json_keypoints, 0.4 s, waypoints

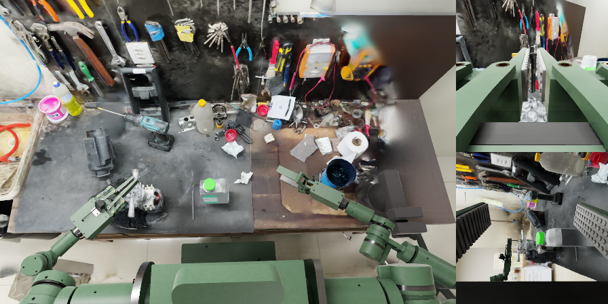R 377 -180 302, 54 81 -21, 0 -26 -97, 85. L 360 314 294, 71 -70 -1, -70 -71 0, 8. Camera 69 -7 1296, 36 0 -93, -2 -100 -1
{"right": {"points": [312.1, -276.9, 327.8, 377.2, -166.0, 352.7, 377.7, -193.2, 251.4]}, "left": {"points": [274.8, 398.7, 295.0, 350.6, 304.6, 293.7, 369.9, 324.2, 293.7]}}

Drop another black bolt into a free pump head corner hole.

{"right": {"points": [312.0, -276.8, 327.9, 377.2, -165.9, 352.8, 377.6, -193.3, 251.2]}, "left": {"points": [275.5, 398.4, 290.9, 354.1, 307.1, 289.5, 368.1, 321.4, 289.5]}}
